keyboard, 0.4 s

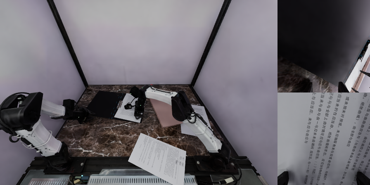R -15 659 513, -21 98 1, 3 0 100, 94. L -361 651 482, 52 70 49, 47 -71 52, 33. Camera 675, 0 65 76, 100 1 0

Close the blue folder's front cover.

L> d9 w9
